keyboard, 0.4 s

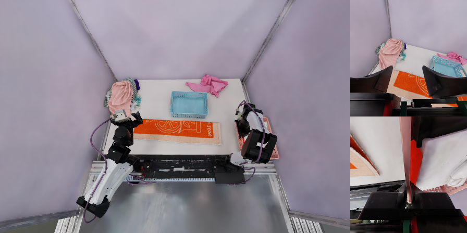R 418 905 333, 11 99 -3, 99 -11 -5, 5. L -280 699 395, -19 4 98, 97 -15 19, 89. Camera 986, -2 88 48, 100 3 0

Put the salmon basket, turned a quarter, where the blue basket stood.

R> r6 w1 x5
